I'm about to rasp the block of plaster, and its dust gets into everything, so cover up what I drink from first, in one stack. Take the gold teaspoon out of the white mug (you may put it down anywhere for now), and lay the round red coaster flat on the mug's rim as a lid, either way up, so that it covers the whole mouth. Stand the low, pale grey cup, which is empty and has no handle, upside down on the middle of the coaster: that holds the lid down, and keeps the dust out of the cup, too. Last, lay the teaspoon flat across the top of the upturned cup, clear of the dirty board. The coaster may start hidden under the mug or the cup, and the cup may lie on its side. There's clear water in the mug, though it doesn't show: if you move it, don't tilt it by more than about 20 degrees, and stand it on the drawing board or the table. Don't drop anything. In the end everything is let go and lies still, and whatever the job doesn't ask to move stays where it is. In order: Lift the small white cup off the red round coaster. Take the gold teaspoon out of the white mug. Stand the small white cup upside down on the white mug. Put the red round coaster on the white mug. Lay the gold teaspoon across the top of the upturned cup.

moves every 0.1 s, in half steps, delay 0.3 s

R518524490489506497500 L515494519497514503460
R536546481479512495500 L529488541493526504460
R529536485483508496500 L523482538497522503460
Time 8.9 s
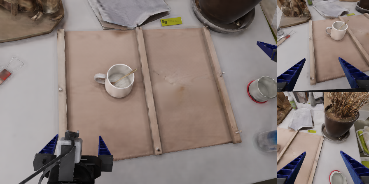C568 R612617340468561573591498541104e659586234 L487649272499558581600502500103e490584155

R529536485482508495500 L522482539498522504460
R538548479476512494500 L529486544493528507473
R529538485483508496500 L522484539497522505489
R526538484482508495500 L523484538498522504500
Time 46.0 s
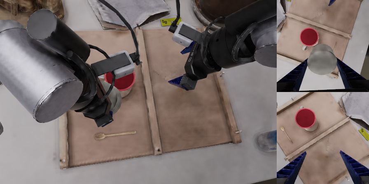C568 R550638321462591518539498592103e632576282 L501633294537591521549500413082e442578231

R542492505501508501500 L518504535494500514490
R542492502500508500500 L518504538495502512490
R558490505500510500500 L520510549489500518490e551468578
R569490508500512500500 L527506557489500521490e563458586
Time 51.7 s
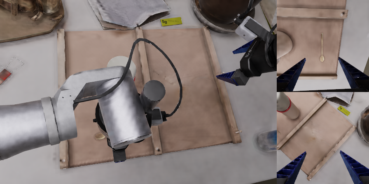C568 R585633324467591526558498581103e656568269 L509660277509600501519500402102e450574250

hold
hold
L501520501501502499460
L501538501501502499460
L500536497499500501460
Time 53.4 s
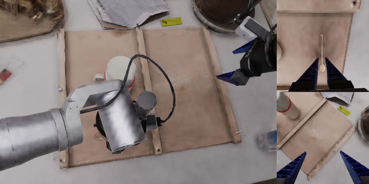C568 R585633324467591526558498581103e656568269 L509673277509600502517500401022e453580249

hold
hold
L500502500500500500477
L500502500500500500478
L499502499500500500491
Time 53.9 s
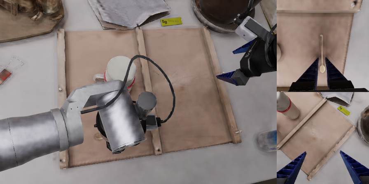C568 R585633324467591526558498581103e656568269 L510674277509600502517500401022e453580249

hold
hold
hold
hold
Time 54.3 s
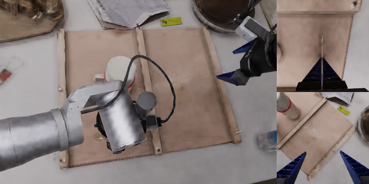C568 R585633324467591526558498581103e656568269 L510674277509600502517500401004e453580249

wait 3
L497488500
L497472500
L501434510
L503406521
L503396527
L503398524
L503398527
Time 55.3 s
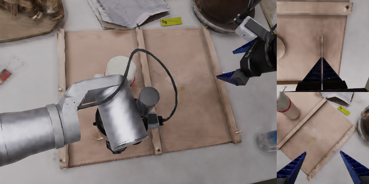C568 R585633324467591526558498581103e656568269 L509665277509600500517499401004e451576250

L503400530e498462518
L500412551e507468523
L502424568
L501454579
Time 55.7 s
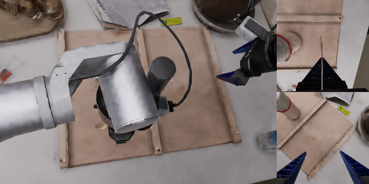C568 R585633324467591526558498581103e656568269 L509645281509600501517499401004e449567254

L501480577
L499490565
L501492567
L502494568
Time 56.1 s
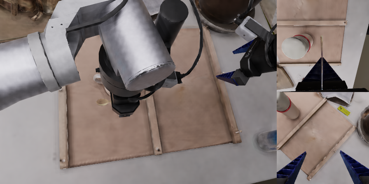C568 R585633324467591526558498581103e656568269 L510633294509600501516500401004e453562260

L502494562
L502494538
L500506527
L501516526
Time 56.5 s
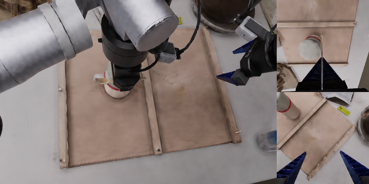C568 R585633324467591526558498581103e656568269 L510633308509600502516500401004e458561265

L501516526
L503512521
L502508517
L501506513
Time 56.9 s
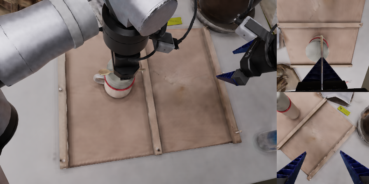C568 R585633324467591526558498581103e656568269 L509635314509600502517500401004e462562267

L502504511
L502502509
L503502506
L503506503
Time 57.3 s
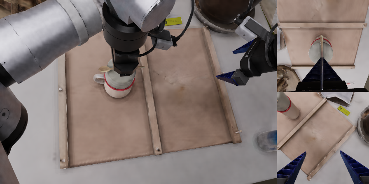C568 R585633324467591526558498581103e656568269 L509638317509600502517500401004e464562268

L503508500
L501508499
hold
hold
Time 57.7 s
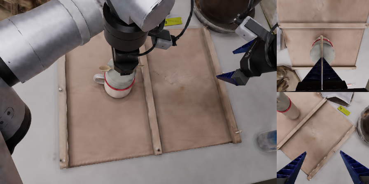C568 R585633324467591526558498581103e656568269 L510639317509600502517500401004e465563268

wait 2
L501498499500502500540
L501498499500502500540
L500494500500500500534
L500488500500500500515
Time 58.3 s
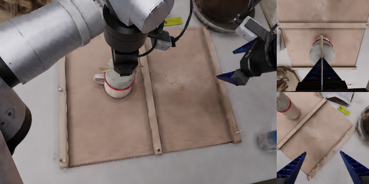C568 R585633324467591526558498581103e656568269 L510640317509600502517500401010e465563268

L499456501500500500505
L498428504
L501416507
L501418504
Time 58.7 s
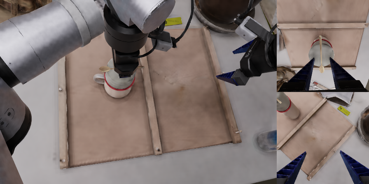C568 R585633324467591526558498581103e656568269 L510638317509600501516499401049e465562268

L500450506
L498482504
L497496500
L499496501
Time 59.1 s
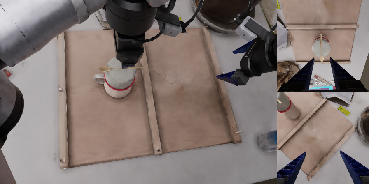C568 R585633324467591526558498581103e656568269 L510624317509600501516500401049e464556270

L499496501
L499496501
L500496500
hold
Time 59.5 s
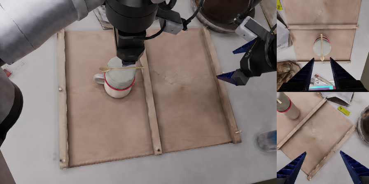C568 R585633324467591526558498581103e656568269 L510623317509600502516500401049e464555270

hold
hold
hold
hold
